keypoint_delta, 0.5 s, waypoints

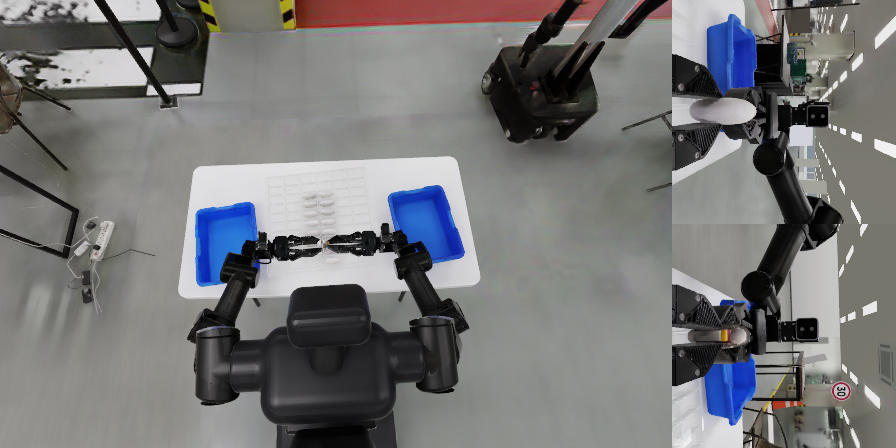R -20 1150 377, -100 1 -2, -2 3 100, 12. L -64 1161 376, 100 0 7, 7 0 -100, 22. Camera 1328, 0 93 37, 100 0 0

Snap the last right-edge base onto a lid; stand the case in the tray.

R493500496499499509499499485 L508500496498500519502500475
